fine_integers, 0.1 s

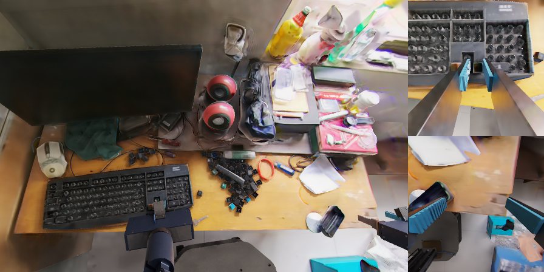R 301 -441 79, 29 -1 -96, -1 -100 1, 91. L 417 224 28, 49 1 -87, 3 -100 1, 20. Camera 386 182 735, 32 -15 -93, -12 -99 12
30120,-44083,7883,30949,-77,4543,9140,41669,22352,2769,-30367,-420,-8004,1989

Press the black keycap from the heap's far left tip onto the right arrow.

30119,-44096,7884,30947,-78,4542,9139,41893,21160,4482,-30520,343,-7953,1850
